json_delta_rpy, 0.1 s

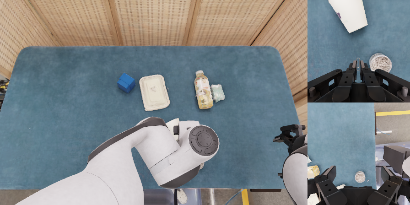R 334 -358 299, -2 0 -100, -100 1 2, 85. L 340 -117 101, 0 0 -100, 11 -99 0, 6. Camera 256 -14 853, 36 3 -93, 8 -100 0

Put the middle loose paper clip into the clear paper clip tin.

{"left": {"position": {"x": -3.7, "y": -9.8, "z": -2.2}, "grip": 0.00}}
